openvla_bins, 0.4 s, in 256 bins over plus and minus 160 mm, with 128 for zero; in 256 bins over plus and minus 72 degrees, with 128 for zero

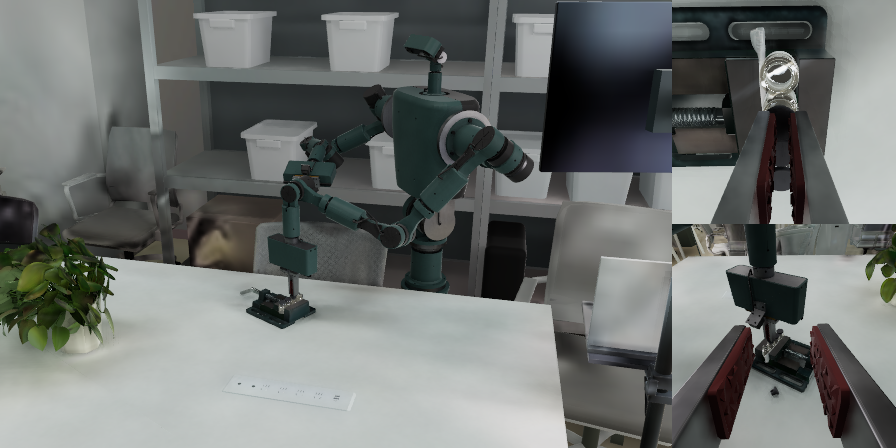R -103 -94 1968, -19 60 -78, -98 -7 19, 25. L -117 181 1806, 1 94 34, 75 22 -63, 5. Camera 870, 0 -94 -34

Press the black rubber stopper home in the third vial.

128 128 128 128 128 128 77 127 133 132 128 128 128 9
